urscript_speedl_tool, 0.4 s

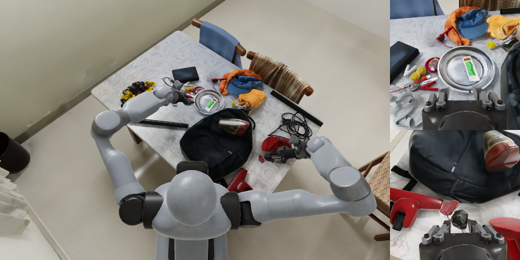R 415 1163 488, -46 87 20, 41 0 91, 33. L -9 1170 872, 48 75 45, 68 0 -73, 49. Camera 1318, 1 87 49, 100 -1 0

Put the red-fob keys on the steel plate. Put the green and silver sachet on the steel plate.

speedl(in_tool([0.000, 0.000, 0.000, 0.00, 0.00, 0.00]), a=5) # right
rq_move(255) # right
speedl(in_tool([-0.053, -0.063, -0.181, -0.14, -0.03, 0.16]), a=5) # left
rq_move(112) # left
